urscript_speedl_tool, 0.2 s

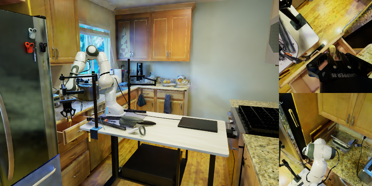R -631 572 1562, 24 90 -35, -89 6 -46, 25. Camera 578, 0 20 98, 100 0 0

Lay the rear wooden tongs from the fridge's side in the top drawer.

speedl(in_tool([-0.084, 0.006, 0.111, 0.34, -0.61, -0.55]), a=5)
rq_move(255)
